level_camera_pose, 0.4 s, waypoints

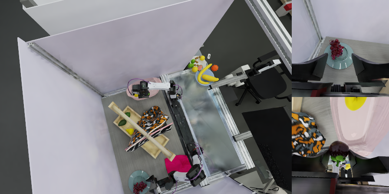R 5 1224 326, -3 100 -1, -9 1 100, 64. L 22 1287 -514, -93 6 -35, -36 -11 93, 85. Camera 1432, 0 97 23, 100 0 0
R501806331497600499491501600064 L506822122407506465464489593085

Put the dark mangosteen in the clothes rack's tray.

R482804303481596481443506582030 L506822122407506465464489593086
